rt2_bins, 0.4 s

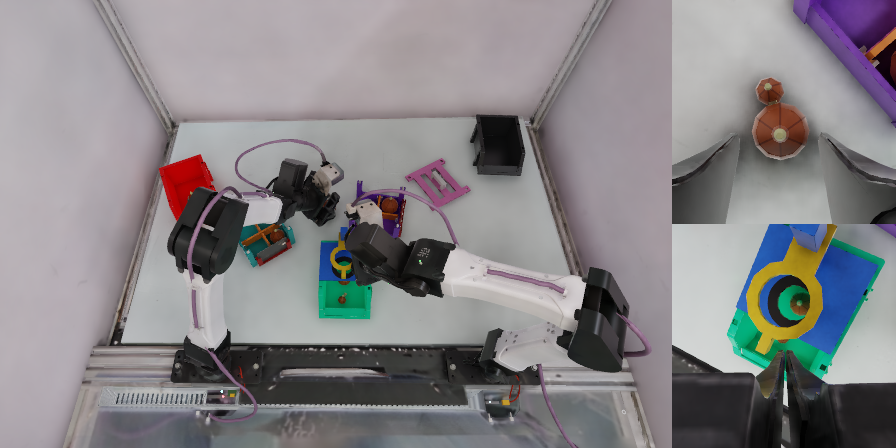R 179 -4 172, 55 42 -72, 42 -89 -20, 1. L 423 71 23, 48 -60 -64, -78 -62 0, 57. Camera -174 13 968, 50 3 -87, 1 -100 -3

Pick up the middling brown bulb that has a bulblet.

0 128 128 128 128 128 128 249 128 128 128 128 128 128 77
